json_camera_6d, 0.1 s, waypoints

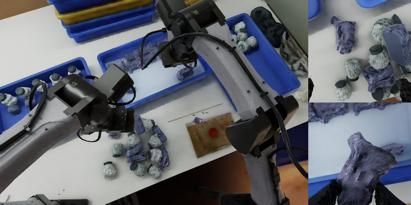R 63 -133 634, -7 12 99, 98 -19 9, 42. L -120 69 580, 4 32 95, 100 -4 -2, 93. Camera 702, 0 -35 -94
{"right": {"position": [0.063, -0.133, 0.634], "rotation": [-0.197, -0.975, 0.105, 0.978, -0.187, 0.094], "gripper": 0.042}, "left": {"position": [-0.120, 0.069, 0.580], "rotation": [-0.033, -0.946, 0.322, 0.999, -0.043, -0.023], "gripper": 0.093}}

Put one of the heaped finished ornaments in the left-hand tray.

{"right": {"position": [0.062, -0.132, 0.634], "rotation": [-0.190, -0.976, 0.107, 0.979, -0.180, 0.098], "gripper": 0.037}, "left": {"position": [-0.087, 0.066, 0.572], "rotation": [-0.106, -0.941, 0.322, 0.994, -0.097, 0.043], "gripper": 0.094}}
